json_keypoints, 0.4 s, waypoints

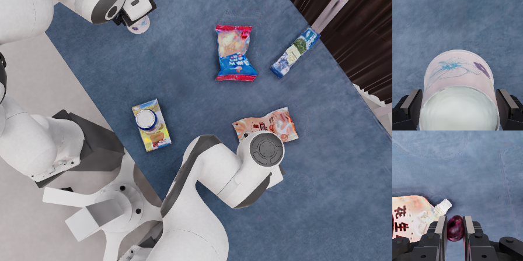R 441 -133 145, 0 0 -100, -99 16 0, 13. L 420 405 140, 0 0 -100, -100 0 0, 60. Camera 307 -93 1214, 5 10 -99, 81 -58 -1
{"right": {"points": [440.7, -133.1, 265.4, 457.3, -135.7, 145.4, 424.6, -130.4, 145.3]}, "left": {"points": [420.1, 404.6, 259.6, 380.1, 404.7, 139.7, 459.9, 404.6, 139.6]}}

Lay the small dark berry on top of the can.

{"right": {"points": [395.7, -65.0, 313.5, 411.7, -65.5, 193.4, 379.1, -63.4, 193.5]}, "left": {"points": [420.4, 404.6, 259.7, 380.1, 404.7, 139.8, 460.0, 404.6, 139.6]}}
